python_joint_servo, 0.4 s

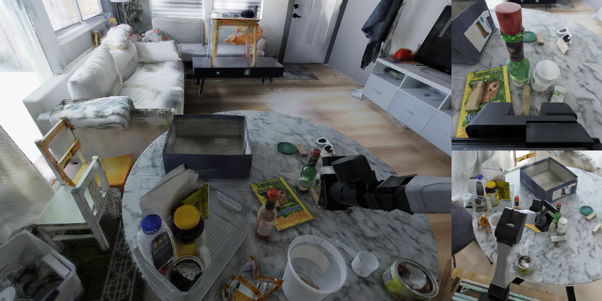R joints -5 117 76 -7 21 22, 486 -93 43, 59 -42 -69, -58 -81 0, 12. Camera 378 444 583, 57 -55 -62, -66 -75 5
arm.servo_j([-0.095, 2.041, 1.322, -0.120, 0.371, 0.380])
arm.gripper.move(0.012)

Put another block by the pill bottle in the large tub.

arm.servo_j([0.018, 1.858, 1.553, -0.648, 0.266, 0.282])
arm.gripper.move(0.005)
